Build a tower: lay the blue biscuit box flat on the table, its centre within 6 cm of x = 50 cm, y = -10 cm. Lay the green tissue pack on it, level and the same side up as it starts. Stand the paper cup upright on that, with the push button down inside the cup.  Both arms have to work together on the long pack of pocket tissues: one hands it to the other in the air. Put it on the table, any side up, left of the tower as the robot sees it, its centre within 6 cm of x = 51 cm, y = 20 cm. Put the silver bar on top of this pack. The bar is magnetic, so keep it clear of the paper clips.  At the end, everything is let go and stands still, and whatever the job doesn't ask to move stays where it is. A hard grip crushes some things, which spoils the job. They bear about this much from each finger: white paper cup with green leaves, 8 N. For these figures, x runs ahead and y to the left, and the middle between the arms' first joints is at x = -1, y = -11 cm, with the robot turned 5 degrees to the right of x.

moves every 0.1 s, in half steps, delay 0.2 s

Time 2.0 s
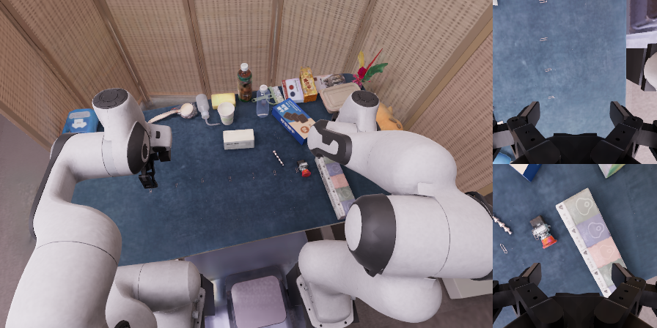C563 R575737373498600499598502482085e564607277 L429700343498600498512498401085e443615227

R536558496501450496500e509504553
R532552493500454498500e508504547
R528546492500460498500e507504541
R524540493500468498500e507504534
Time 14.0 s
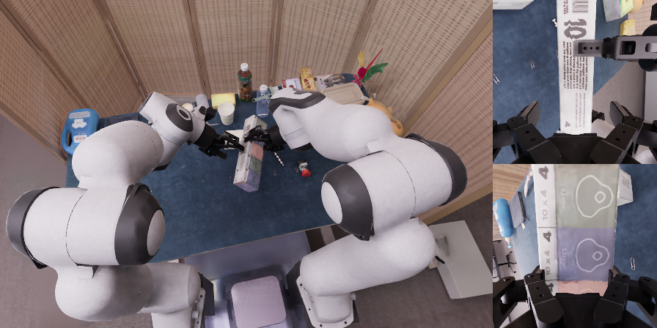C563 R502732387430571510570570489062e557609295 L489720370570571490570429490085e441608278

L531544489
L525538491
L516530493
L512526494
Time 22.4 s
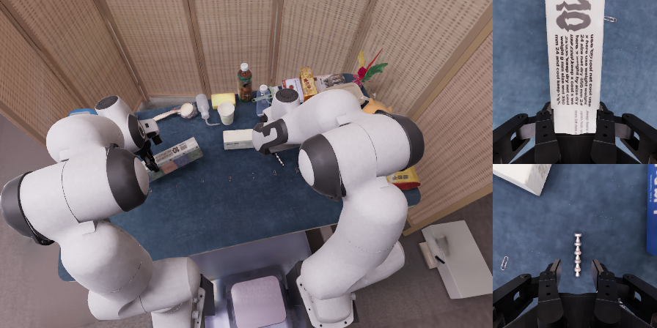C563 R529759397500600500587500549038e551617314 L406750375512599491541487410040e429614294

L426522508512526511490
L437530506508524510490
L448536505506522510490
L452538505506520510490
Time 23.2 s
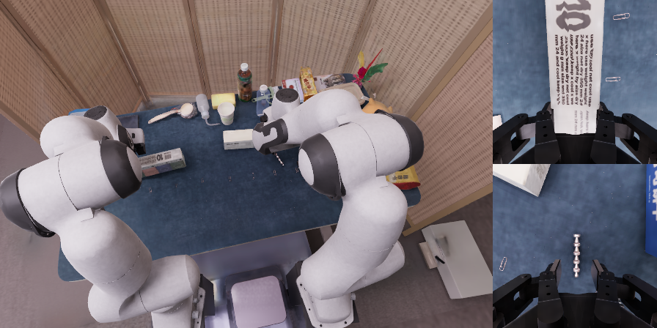C563 R529759397501600500587499549038e551617315 L389757377502600499525498403040e425617299

L485526503502508502490
L485526503502508502490
L485528503502508502490
L485528503502508502490
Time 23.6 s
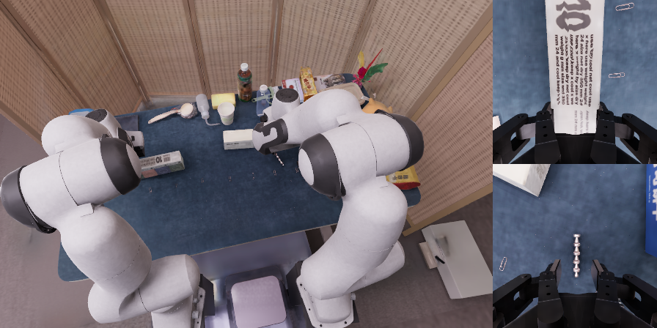C563 R529759397501600500587499549038e551617315 L388760377501600499523499403040e424618301

L485526503502506502490
L487520503502506502490
L489514504502506502490
L489508502502506500490
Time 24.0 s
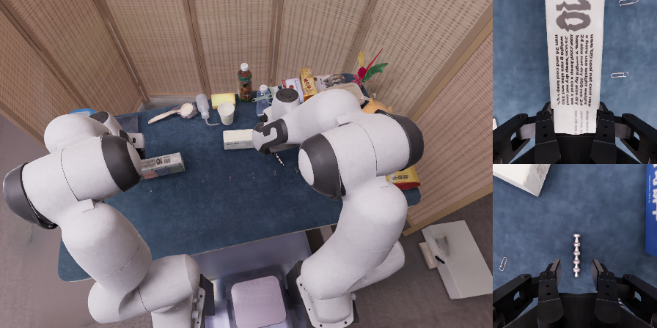C563 R529759397501600500587499549038e551617315 L387762377501600499523499403040e424619303

L489506502502506500490
L489506502502506500490
L491506502502506500490
L492506500
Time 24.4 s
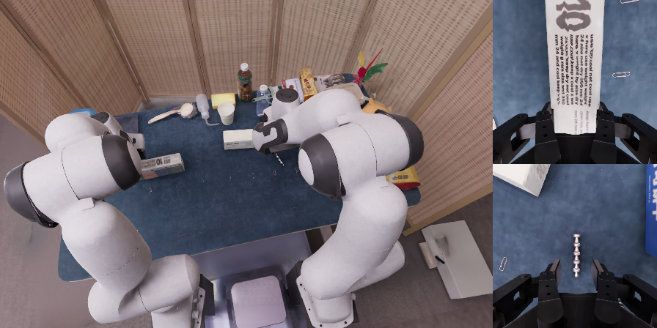C563 R529759397501600500587499549038e551617315 L387763377501600499522499403040e423619303

L496504501
hold
hold
hold
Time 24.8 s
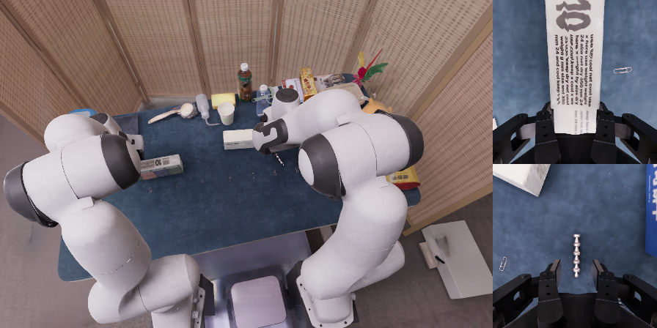C563 R529759397501600500587499549038e551617315 L385764377500600499520499402040e423620304

hold
hold
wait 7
R502508498 L500500500500500500540
R503516497 L500500498500500500540
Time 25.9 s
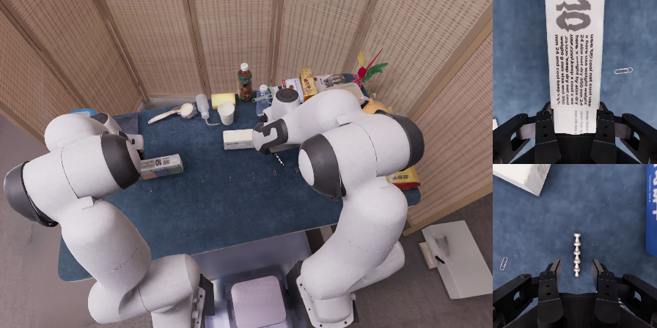C563 R529759397500600500587499549038e551617314 L386764377500600500520499402040e423620304

R505528497 L500500500500500500540
R505538497 L500500498500500500537
R506546501 L498476498500500500529
R505552503 L497454495500500500521
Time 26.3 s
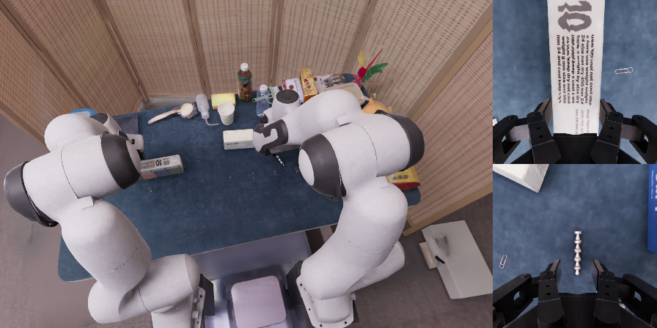C563 R530760395501600500587500549038e551617315 L386763378500600500520500402064e423620303

R503550507 L483430486500500500512
R500544508 L471412475
R500536510 L462410467
R498532510 L446420457
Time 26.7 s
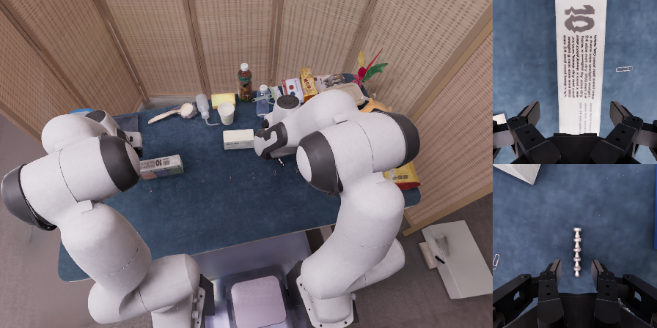C563 R531765394501600500587499548038e550619317 L384757378500600501521501402085e423618300

R497530512 L434434448
R497530512 L428446445493502503500
R499530512 L428456445493502503500
R499530512 L435462451494502501500
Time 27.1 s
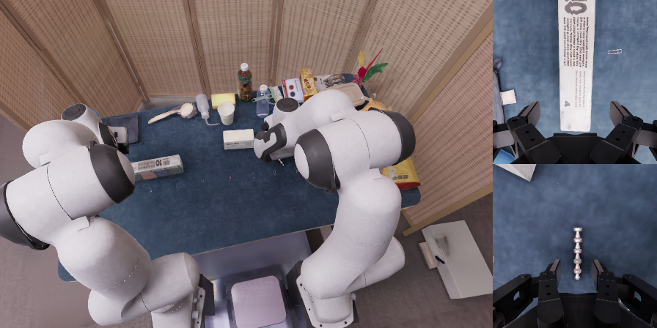C563 R531768394501600500587499549038e549620319 L375746374501600502521502402085e424614292

R499528514 L446468457494502501500
R497526514 L457474464494502501500
R497524514 L466478470494502501500
R497522514 L473482473494502501500
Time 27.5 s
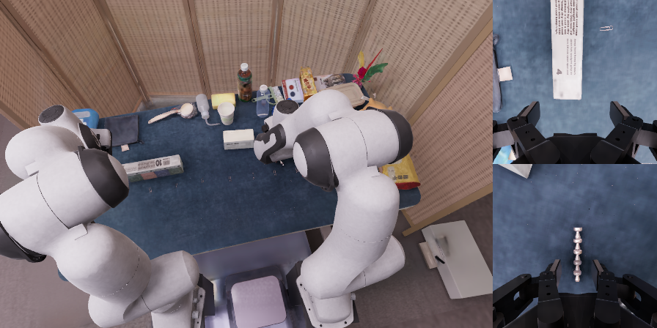C563 R531770394501600500587499549038e549621320 L366741369500600502521502402085e423613289

R496522516 L479486475494502501500
R496522516 L481486475494502501500
R496522516 L483488476494502501500
R496522516 L483486476494502501500
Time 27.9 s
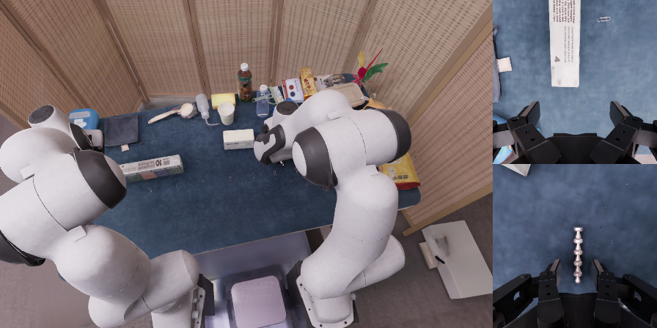C563 R531771394501600500587499549038e549621321 L362740367500600502521502402085e422612288

R496522516 L483486476494502501500
R496522516 L485488476494502501500
R496520516 L490490479494502501500
R498518516 L494492482494502501500
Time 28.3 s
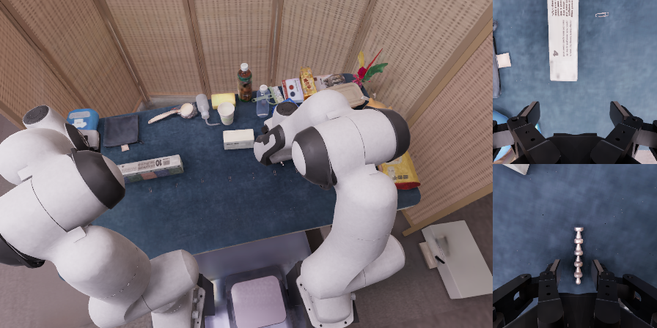C563 R531772393501600500587499549038e549622322 L360738366501600502521502402085e422612287

R498516518 L498494483494502501500
R496516518 L498496483494502501500
R496514516 L498496483
R497512512 L499496487
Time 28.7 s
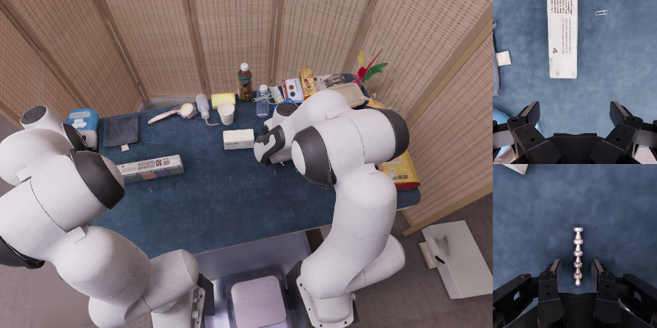C563 R531772394501600500587499549038e548623323 L359738366501600502521501402085e422612287

R496508507 L500496492
R497502503 L501496496
hold
R498496498
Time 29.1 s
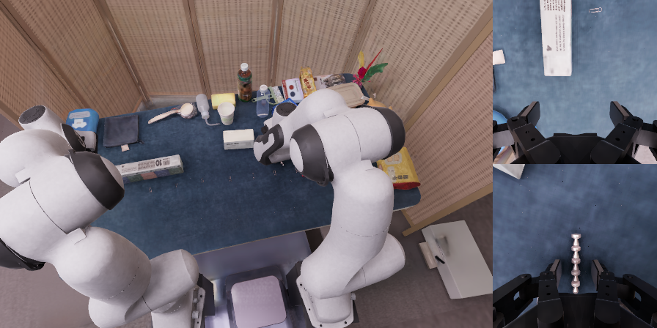C563 R531774396501600500587499549038e548624324 L359737364500600500520499402085e422612286

R500496498 L503502503
R501496496
R501496496
R501496496
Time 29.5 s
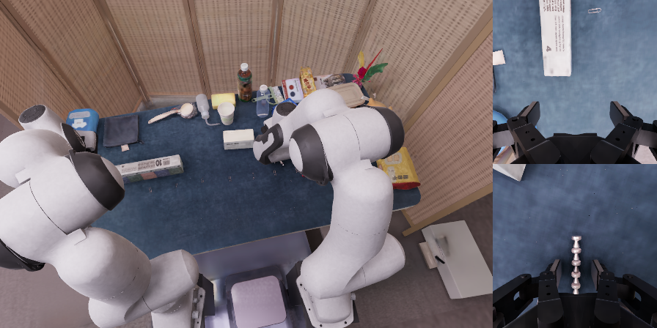C563 R530774396500600500587500549038e548624325 L359737364500600499520499402085e422612286

R501496496
R501496496
R501496496
R501496496
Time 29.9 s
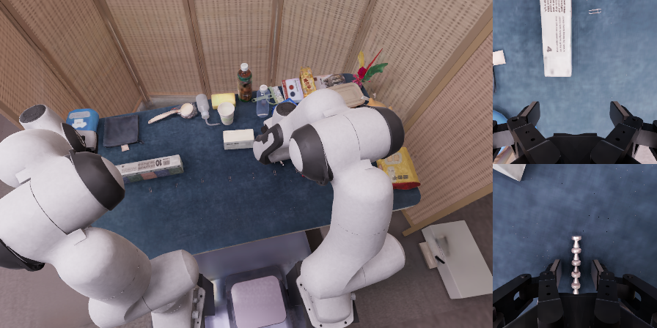C563 R530774396500600500587500549038e548624325 L359737364500600499520499402085e422612286

R501496496500502500462
R501496496498502500462
R501498496498502500465
R501498496498500500475
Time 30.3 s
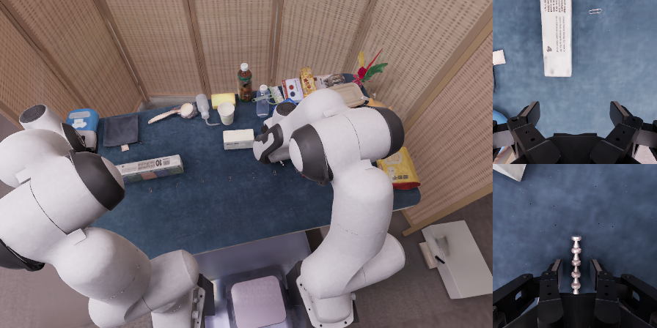C563 R530774396500600500587500549026e548624324 L359737364500600499520499402085e422612286

R501500494498500500484
R501500494498500500490
R501500496498500500490
R501500496498500500490
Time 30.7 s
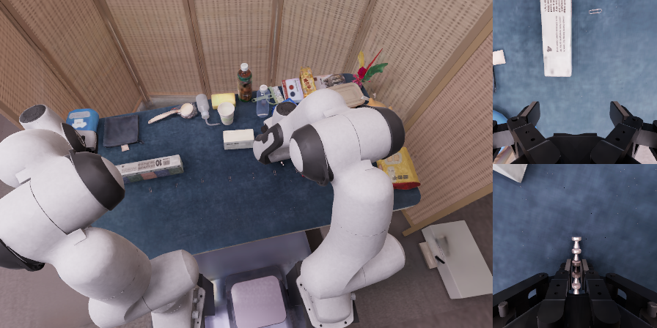C563 R530774396500600500587500549011e548624324 L359737364500600499520499402085e422612286

hold
hold
hold
hold
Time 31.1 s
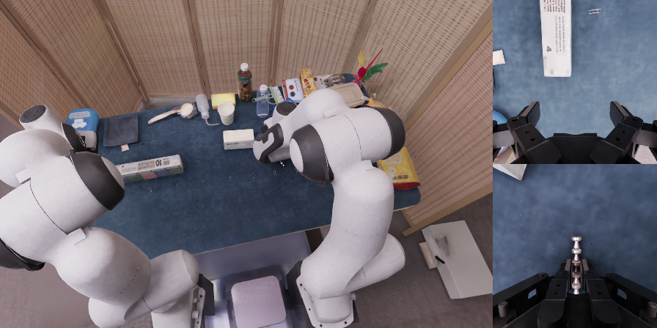C563 R530774395500600500587500549011e548624324 L359738364500600499520499402085e422612286

R500472500
R498446500
R471408500
R448378496502496500490
R422392493504494501490
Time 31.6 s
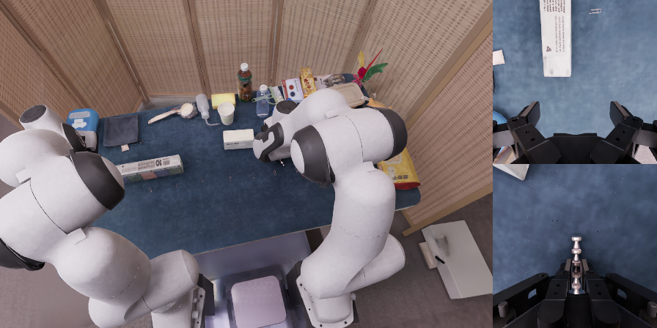C563 R530769395500600498587501549011e549621320 L359738364500600499520499402085e422612286

R406418489504492499490
R403450486502492498490
R428478492501494496490
R429492498501494496490
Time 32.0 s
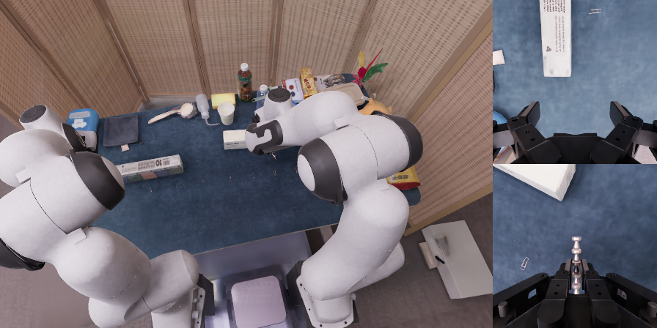C563 R517755393498600499585502552011e549616312 L359738364500600499520499402085e422612286

R427498504503494495490
R414498507503494495490
R424500510503494495490
R418504510503494495490
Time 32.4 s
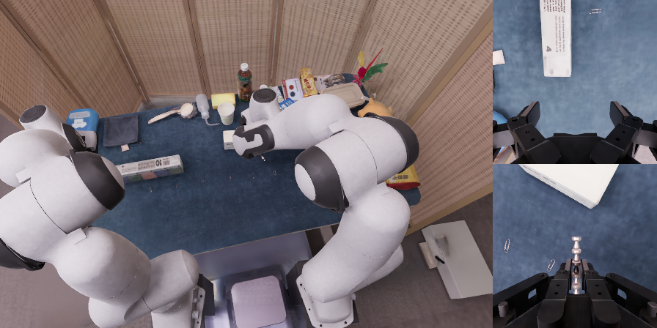C563 R507753390498600499584502555011e547616310 L359738364500600499520499402085e422612286

R415506512503494495490
R407506512503492495490
R421508515503494495490
R419506514503494495490
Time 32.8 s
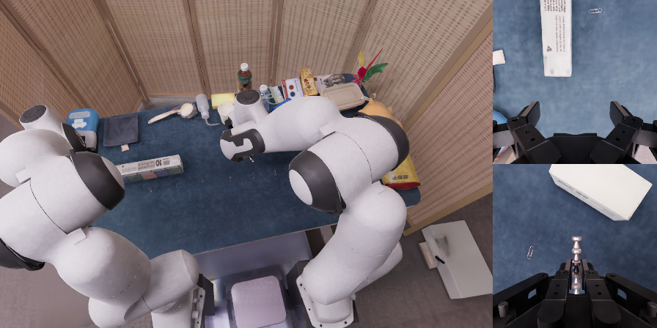C563 R494751388498600499582502558011e544616310 L359738364500600499520499402085e422612286

R414508516503494495490
R407506514503492495490
R418508516503494497490
R414508516503494497490
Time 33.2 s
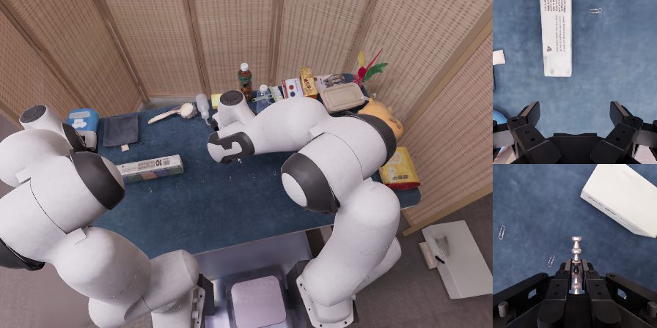C563 R483751387498600499579502561011e540618311 L359738364500600499520499402085e422612286

R413508515503494495490
R403508513503492495490
R417508514503494495490
R413510515503494495490
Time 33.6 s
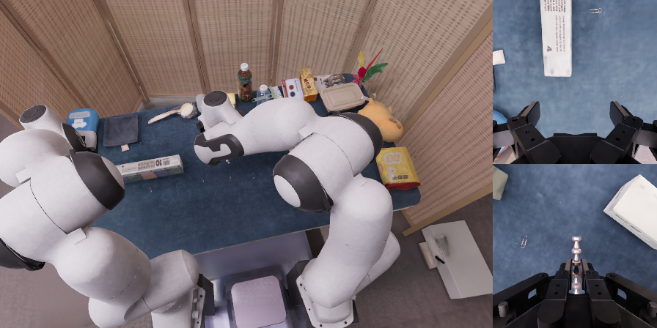C563 R471750385498600498577502564011e536620313 L359738364500600499520499402085e422612286

R410510517503494495490
R402508517505494495490
R416510518505494497490
R413510515505494497490
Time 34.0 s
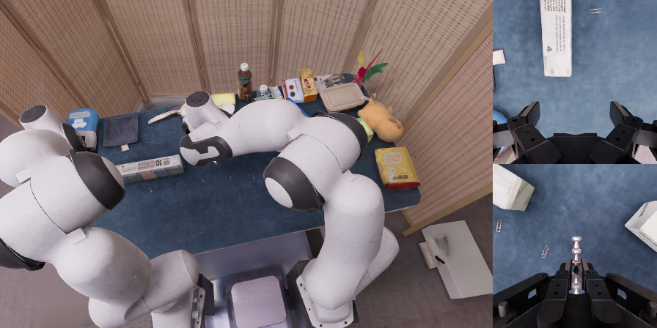C563 R459749384499600498575503567011e531623314 L359738364500600499520499402085e422612286

R409510514505494495490
R400510514505494495490
R412510517505496495490
R410512517505494495490
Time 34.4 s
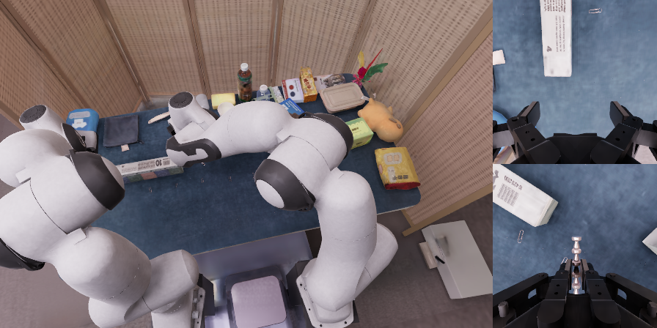C563 R447748382498600498572503569011e526627316 L359738364500600499520499402085e422612286

R408512518505494495490
R400512516505494495490
R412512517507496497490
R408512516507496497490
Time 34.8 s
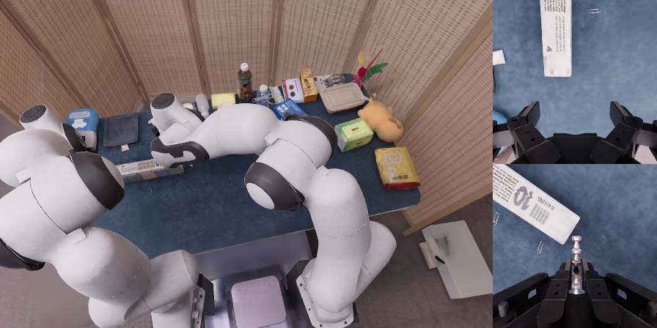C563 R435747381499600497569503572011e521631317 L359738364500600499520499402085e422612286

R406512518507494495490
R404512517505494495490
R414512519507496495490
R424522520507498497490
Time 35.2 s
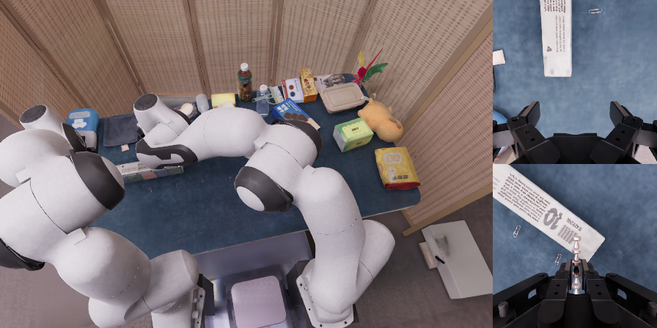C563 R423747379499600497566503575011e515637319 L359738364500600499520499402085e422612286

R436530522507498497490
R446534523507498497490
R452534524507500495490
R464536523507500495490
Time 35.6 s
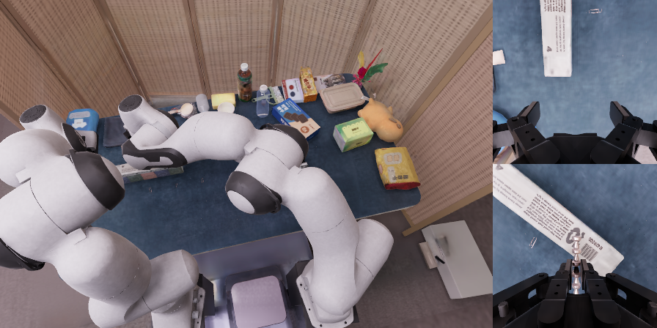C563 R414748378499600497564503576011e510643320 L359738364500600499520499402085e422612286

R472534522507502495490
R481534522507502497490
R485534523509502498490
R487532522509502498490
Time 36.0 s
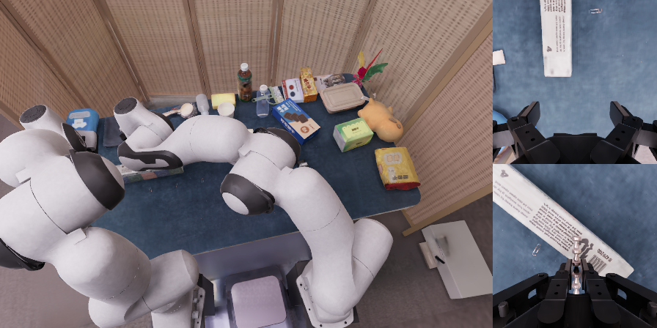C563 R411751378499600496564504577011e508647321 L359738364500600499520499402085e422612286

R487532522509502498490
R485526521509502498490
R485522521509502498490
R485518521511502498490
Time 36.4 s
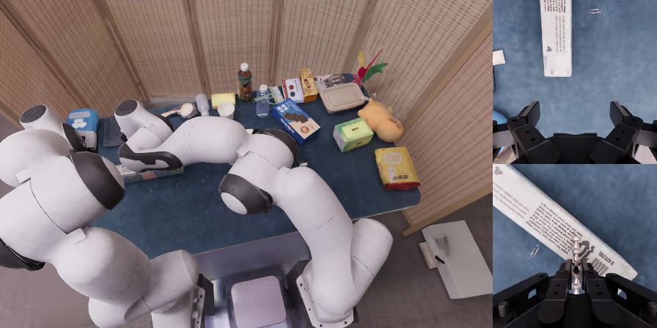C563 R411754378500600496564503577011e507649321 L359738364500600499520499402085e422612286

R487514522511502498490
R487514522511502498490
R487514522509502498490
R488514518508502500490
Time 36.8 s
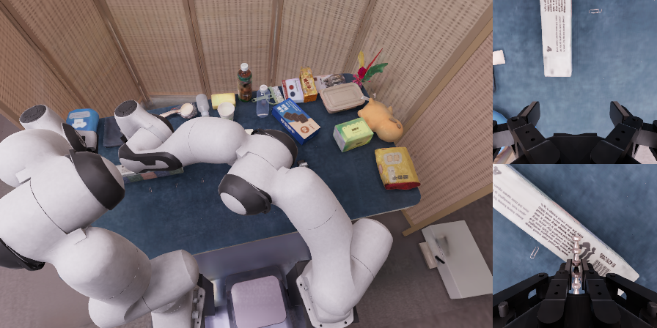C563 R410754379500600497564503577011e506650321 L359738364500600499520499402085e422612286

R491512514
R496508509
R499502506
hold
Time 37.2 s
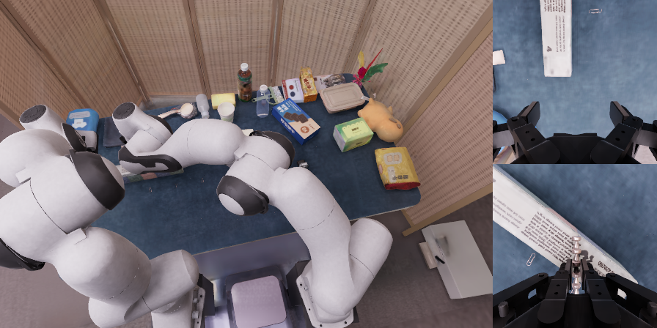C563 R409756380501600500565500576011e505652322 L359738364500600499520499402085e422612286

hold
hold
hold
hold
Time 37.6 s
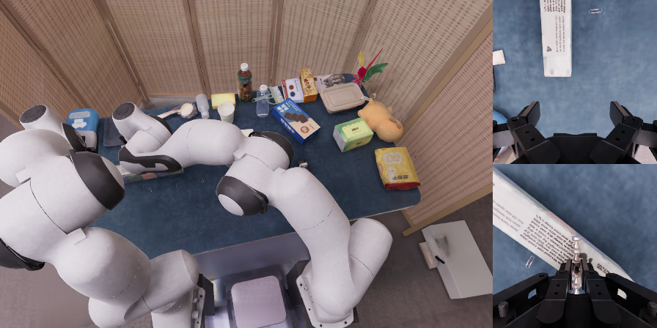C563 R409756381500600500565500576011e505652322 L359738364500600499520499402085e422612286

hold
R502500498498500500520
R502500498498500500520
R502500498498500500519
R501498496498500500510
R499498494
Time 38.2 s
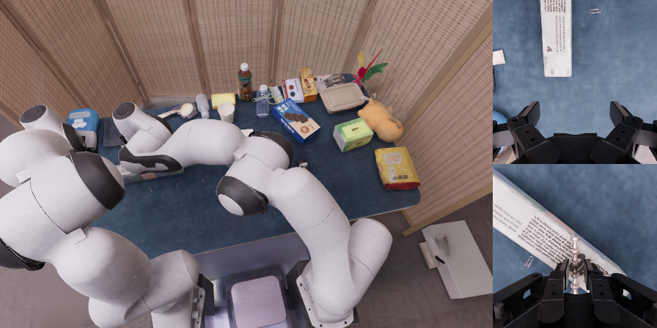C563 R409756382500600501565499576029e505653322 L359738364500600499520499402085e422612286

R499498494
R501498494
R501498494
R501498496
R501498496
R501498496
R503498497
R502472498
R504444499
R517418506498504500500
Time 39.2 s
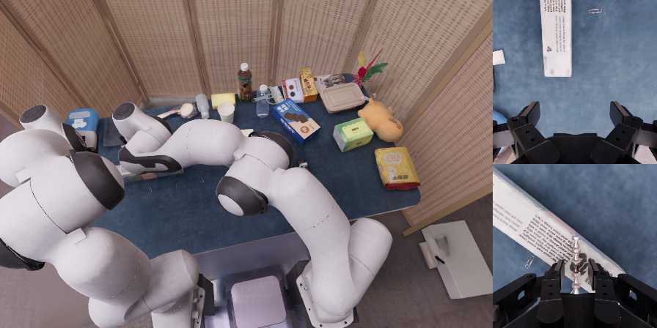C563 R409756381501600500565499576030e505652321 L359738364500600499520499402085e422612286

R530402513498510502500
R543396520498514502500
R540424515496512501500
R558450517496516501500 L515502505
